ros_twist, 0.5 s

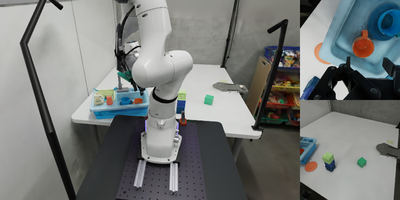R 436 183 137, 9 -8 -99, 71 70 1, 71. Camera -662 -32 725, 86 11 -50, 13 -99 0

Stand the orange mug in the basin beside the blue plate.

twist: {linear: {x: -0.017, y: -0.007, z: 0.083}, angular: {x: 0.00, y: 0.00, z: 0.00}}
gripper: {position: 0.070}
